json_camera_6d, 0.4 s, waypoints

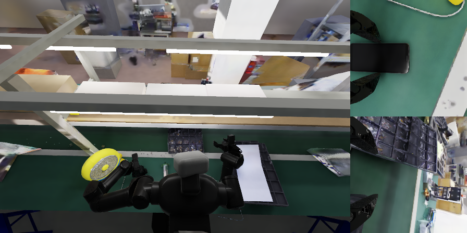R 398 214 1218, -22 -25 94, 97 -18 18, 92. L -317 543 1223, -2 62 78, 95 -24 22, 74. Camera 1307, 2 -62 -78
{"right": {"position": [0.398, 0.214, 1.218], "rotation": [-0.129, -0.950, -0.283, 0.967, -0.184, 0.176], "gripper": 0.092}, "left": {"position": [-0.317, 0.543, 1.223], "rotation": [-0.322, -0.746, 0.583, 0.946, -0.240, 0.216], "gripper": 0.074}}

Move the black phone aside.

{"right": {"position": [0.398, 0.214, 1.218], "rotation": [-0.129, -0.950, -0.283, 0.967, -0.184, 0.176], "gripper": 0.092}, "left": {"position": [-0.315, 0.520, 1.213], "rotation": [-0.335, -0.741, 0.582, 0.942, -0.250, 0.224], "gripper": 0.033}}
